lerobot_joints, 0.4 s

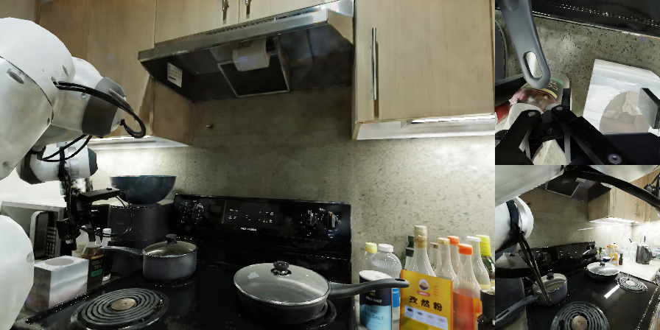R joints 26 36 27 -84 -28 118 -40, 522 502 135, 16 -6 -99, -97 -20 -14, 68. Camera -24 -300 351, 92 38 7, 38 -93 2
{"j1.pos": 25.6, "j2.pos": 35.5, "j3.pos": 27.0, "j4.pos": -84.2, "j5.pos": -27.6, "j6.pos": 117.9, "j7.pos": -39.5, "grip.pos": 78}

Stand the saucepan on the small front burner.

{"j1.pos": 25.5, "j2.pos": 41.0, "j3.pos": 24.5, "j4.pos": -73.1, "j5.pos": -32.0, "j6.pos": 111.3, "j7.pos": -52.2, "grip.pos": 77}
